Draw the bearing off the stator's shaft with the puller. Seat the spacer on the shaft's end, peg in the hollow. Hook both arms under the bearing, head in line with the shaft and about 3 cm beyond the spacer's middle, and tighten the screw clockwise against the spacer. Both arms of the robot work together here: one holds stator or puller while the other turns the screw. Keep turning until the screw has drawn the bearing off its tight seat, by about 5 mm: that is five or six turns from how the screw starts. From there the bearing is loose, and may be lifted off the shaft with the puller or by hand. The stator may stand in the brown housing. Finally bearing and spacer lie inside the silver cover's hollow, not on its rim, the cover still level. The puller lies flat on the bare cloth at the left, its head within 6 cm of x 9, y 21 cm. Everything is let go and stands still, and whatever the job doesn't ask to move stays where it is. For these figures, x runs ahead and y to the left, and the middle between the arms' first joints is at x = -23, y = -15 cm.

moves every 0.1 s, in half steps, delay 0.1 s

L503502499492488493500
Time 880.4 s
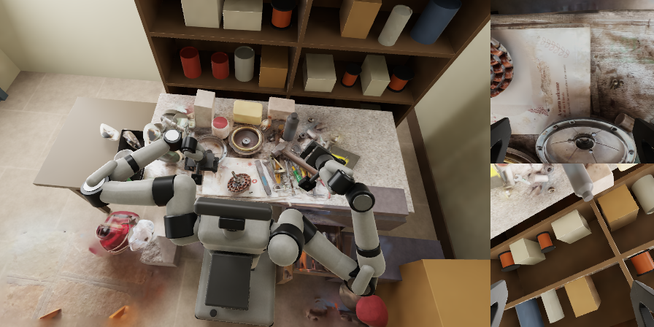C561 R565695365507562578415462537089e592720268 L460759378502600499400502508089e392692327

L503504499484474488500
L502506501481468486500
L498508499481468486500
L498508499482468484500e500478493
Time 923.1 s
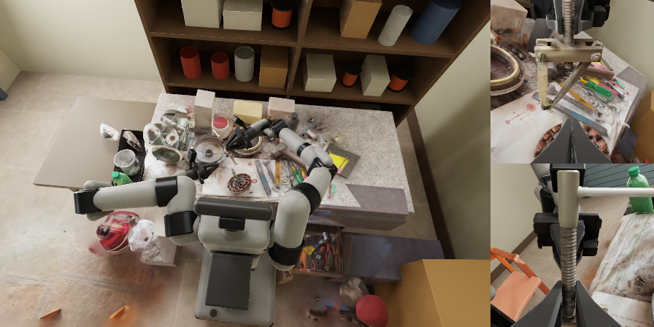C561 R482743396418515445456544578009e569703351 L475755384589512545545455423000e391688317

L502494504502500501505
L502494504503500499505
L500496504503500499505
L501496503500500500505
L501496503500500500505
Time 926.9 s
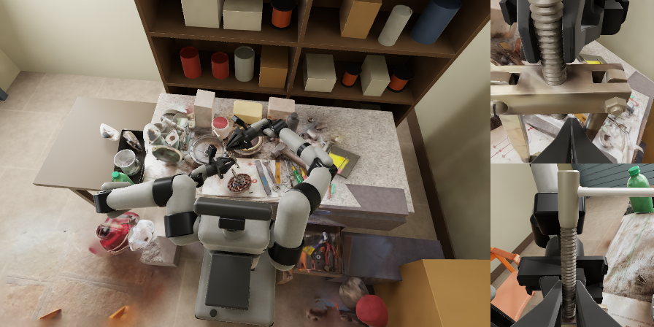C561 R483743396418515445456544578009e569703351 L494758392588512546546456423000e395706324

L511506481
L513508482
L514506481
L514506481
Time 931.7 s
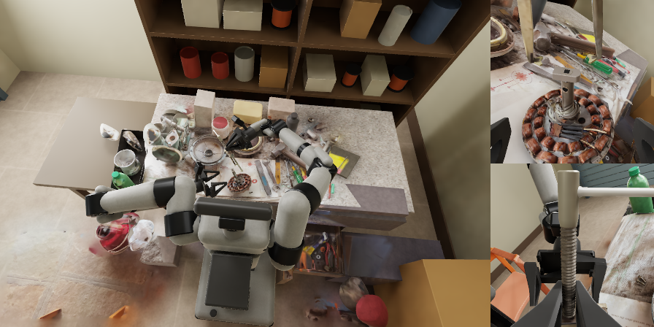C561 R482743396418515445456544578009e569704351 L480771376590514542543455422089e392700319

L493506500
L493506500
L495506501
L496504502
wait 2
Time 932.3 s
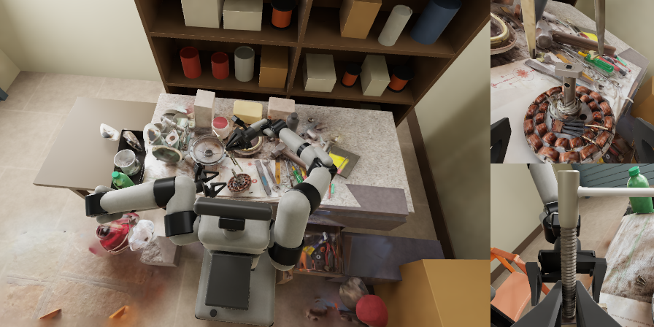C561 R482743396418515445456544578009e569704350 L479771376590515542544455422089e392700319

hold
R495512490498504503491
R490524478496508507491
R488534469494508510491
R494540468493508508491
R495524481497506505491
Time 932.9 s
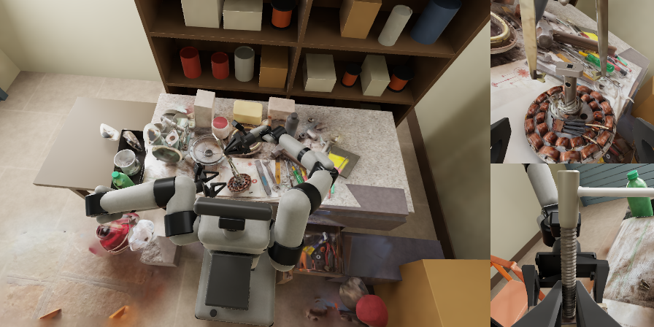C561 R481747393415510449458545579009e571707349 L479772376589515542544455422089e392700319

R497514486
R499516490
R500518488
R501520487
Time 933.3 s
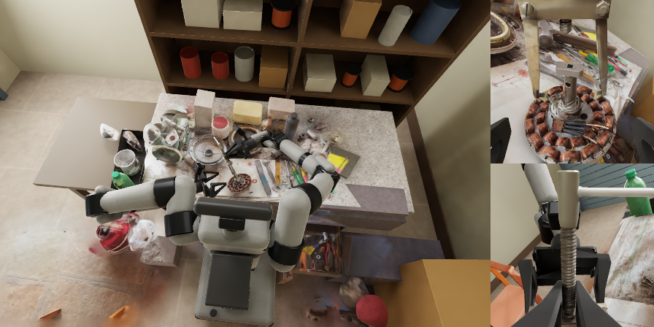C561 R481751391414508450459545579009e572710347 L479772376589515542544455422089e392700319

R503518488
R502516492
R502514492
R502516492
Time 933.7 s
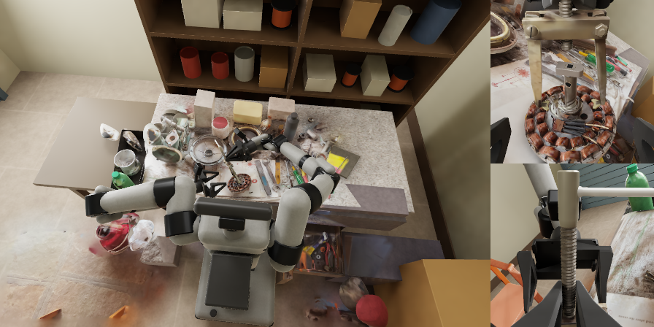C561 R482754389414509450459544579009e573711346 L479772376589515542544455422089e392700319

R502514492
R500510496
R501506498
R499504497
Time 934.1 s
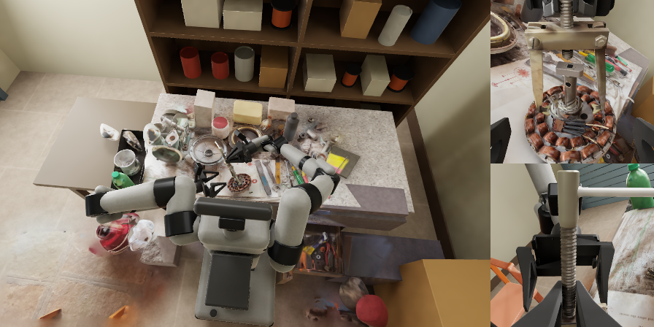C561 R482755388414508450458544579009e573712346 L479772376589515542544455422089e392700319

R499504497
R499504497
R499504497
hold
hold
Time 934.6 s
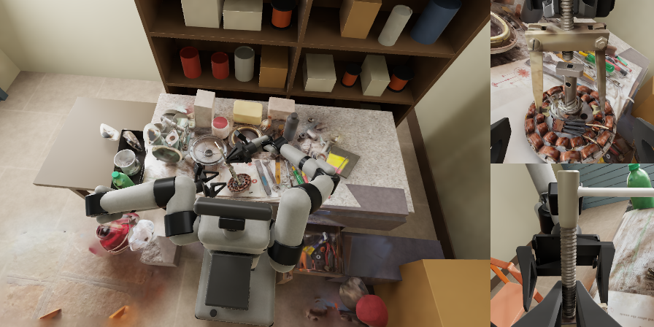C561 R482756388414508450458544579009e573712346 L479772376589515542544455422089e392700319

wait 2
R504502500
R509502501
R509502501
R512500500
R507500500
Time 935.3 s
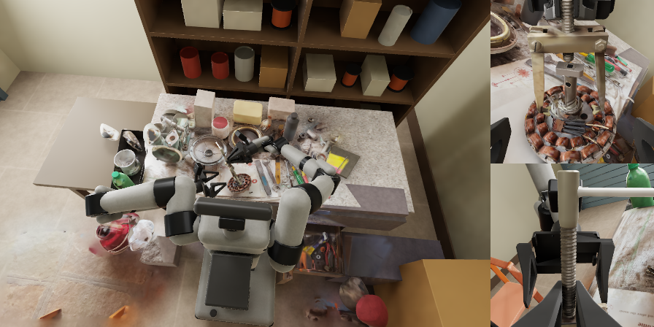C561 R483756388414509450459544580009e573712345 L479772376589515542544455422089e392700319

hold
hold
hold
hold
hold
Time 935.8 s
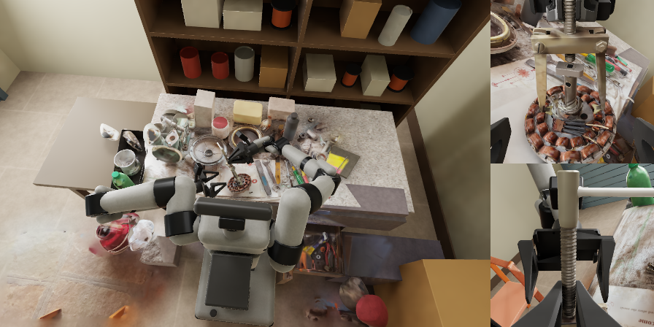C561 R484757388414509450459544579009e574712345 L479772376589515542544455422089e392700319

hold
R501500498
R499502497
R499504497
R502506497
R502506497
R502506497
R502506497
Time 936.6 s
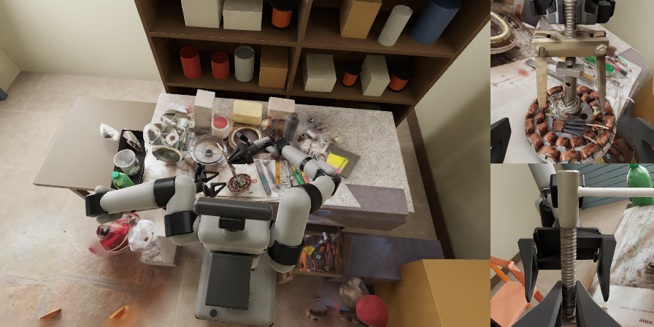C561 R484757388414508450458544580009e574712345 L479772376589515542544455422089e392700319

R502506497
R501504498
hold
hold
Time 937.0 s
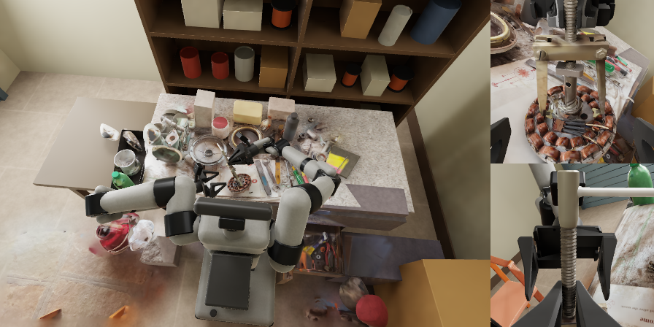C561 R484758387414508450458544579009e574713345 L479772376589515542544455422089e392700319

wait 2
L511504502
L522508506
L525508506
L526506507
L525510508
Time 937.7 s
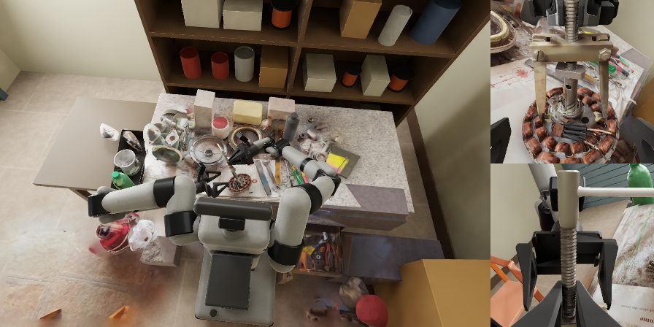C561 R484758387414508450458544579009e574713345 L482773377589516543545455423089e393703319

L525510508
L522506506
L520506505
L517506506
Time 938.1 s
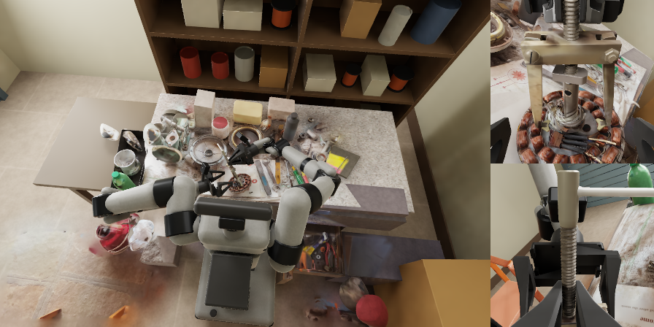C561 R484758387414508450458544579009e574713345 L486775378589516543545455423089e394707320

L517506506
L516504505
L516504505
L513504506
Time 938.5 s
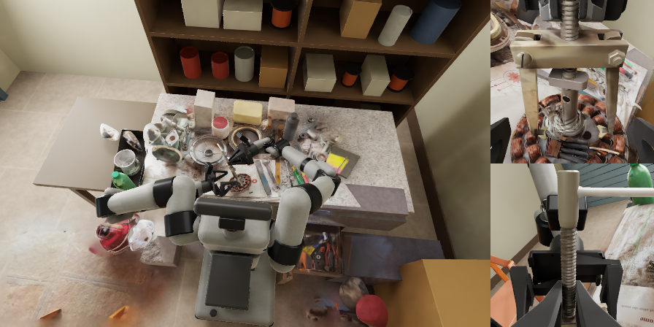C561 R484758387414508450458544579009e574713345 L489776379589515543545455423089e395710321

L508504502
L508502502
L509502505
L511500505
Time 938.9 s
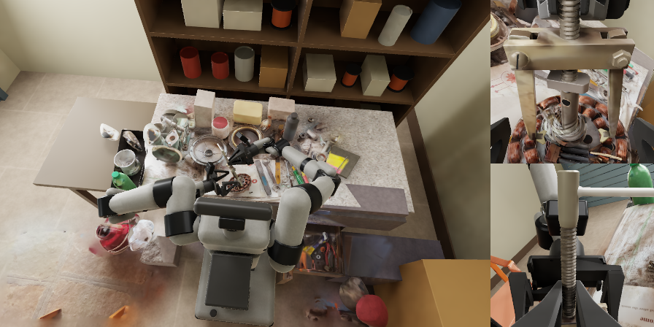C561 R484758387414508450458544579009e574713345 L491777380589516543545455423089e395712322

L509500505
L509502505
L510502506
L510500506
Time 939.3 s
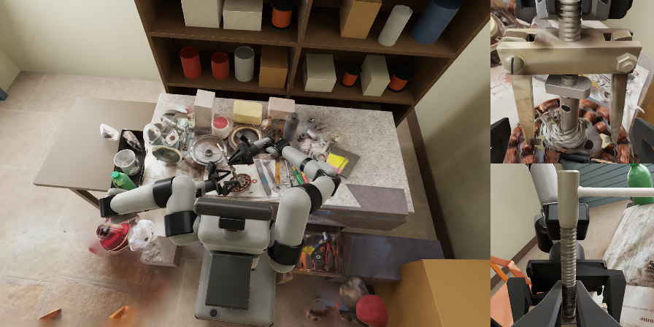C561 R484758387414508450458544579009e574713345 L492777381589516543545455423089e396713322

L509500505
L509500505
L510500506
L508500507
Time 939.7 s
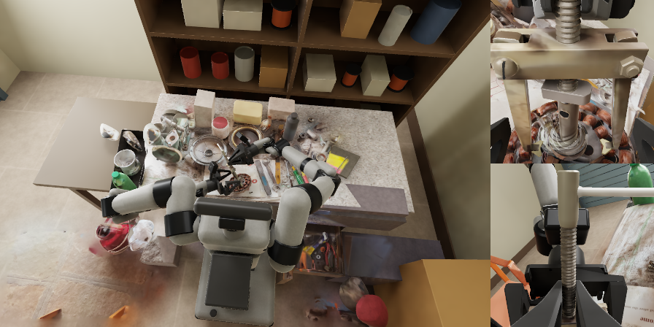C561 R484758387414508450458544579009e574713345 L494777381589516542545455423089e396714322

L503498507502502501493
L500500504502502501493
L500498504500500500488
L500498504500500500492
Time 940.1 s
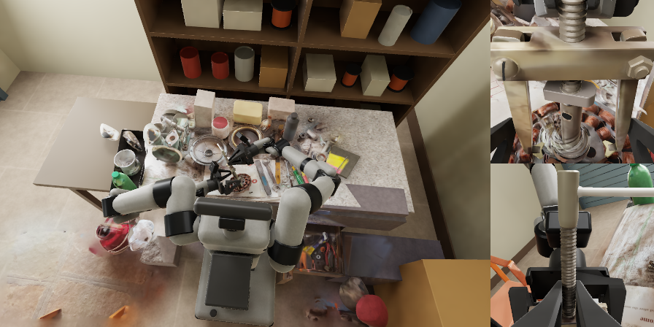C561 R484758387414508450458544579009e574713345 L494778382589516542545455423080e397715323

L502496504500502500465
L502496504503502499469
L502494504503502499483
L501496503501500498493
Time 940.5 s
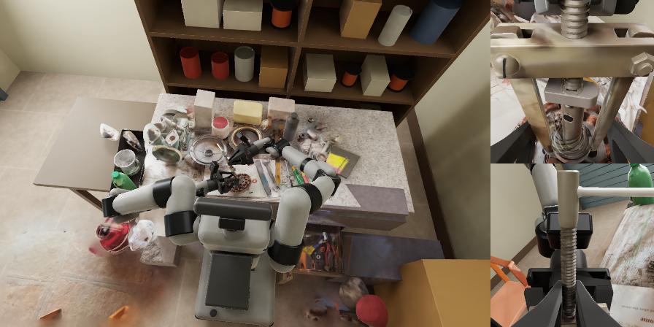C561 R484758387414508450458544579009e574713345 L494778382589516542544455423051e397715323

L501496503501500498493
L501496503503500499493
L501496503
L501496503
L500496504
L501496503
L500496504
L501496503
L501496503
L501496503
L501496503500500500524
L501496503500500500524
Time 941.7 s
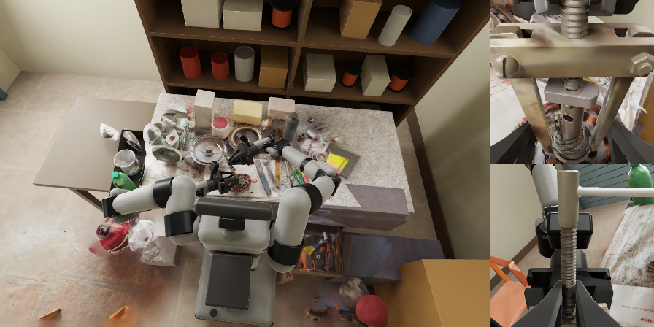C561 R484758387414508450458544579009e574713345 L494778382589516542544455423055e397715323

L500500500500500500515
L500504496
L500504496
L500504496
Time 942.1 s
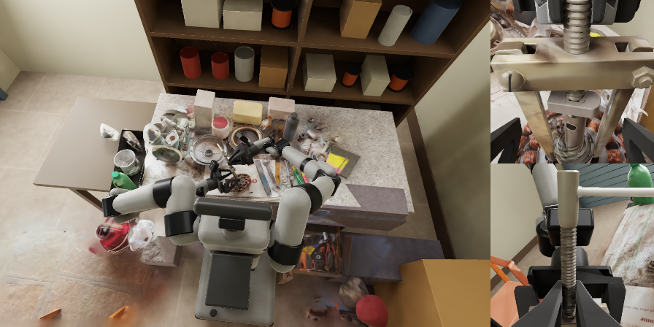C561 R484758387414508450458544579009e574713345 L494777383589515542544456422073e397716323

L500504496
L496492502505494491500
L490480508511486481500
L489478507513482475500
L490480505515482476500
L491478506515484476500
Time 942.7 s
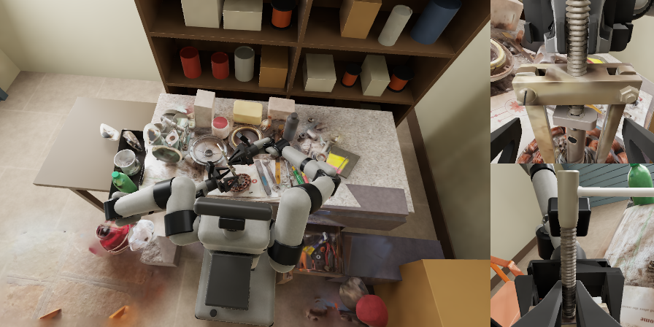C561 R484758387414508450458544579009e574713345 L492773385585500552546456423073e398719321

L491476506515484476500
L491476506515484476500
L492478505513484475500
L491476506515484476500
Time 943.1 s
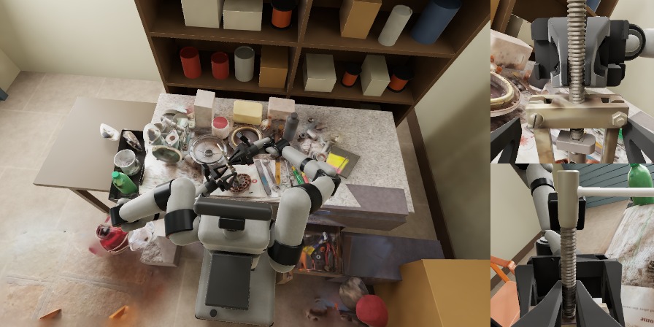C561 R484758387414508450458544579009e574713345 L490767387577479561548457424073e400727318

L490476505515484476500
L493488503508490486500
L500500500501496494500
hold
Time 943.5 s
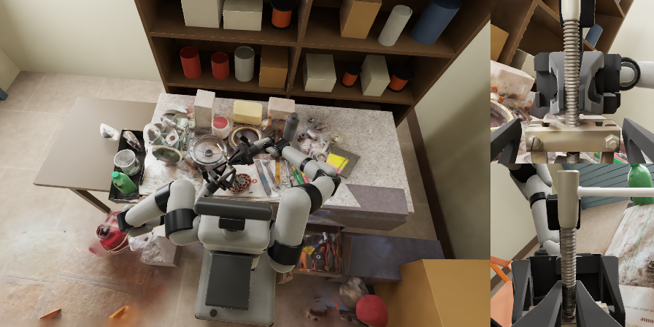C561 R484758387414508450458544579009e574713345 L489763388568465564549456425073e403734316

hold
hold
L498502499500500500460
L498500499500500500460
